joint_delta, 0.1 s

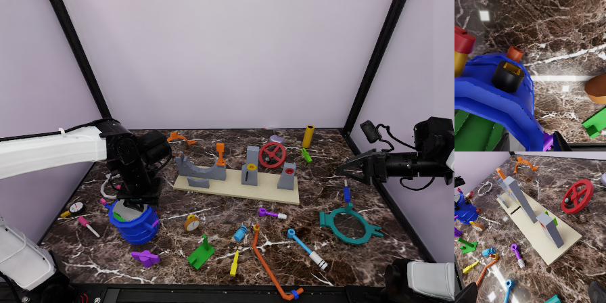R joints -13 66 53 -54 -59 -39, 263 -329 214, 45 76 -46, 68 -63 -38, 95. L joints -43 89 71 -70 0 -45, 199 214 113, 1 -1 -100, 3 -100 1, 40. Camera -173 -25 634, 76 3 -65, 2 -100 -2

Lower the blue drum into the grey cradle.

L500502499502498499495
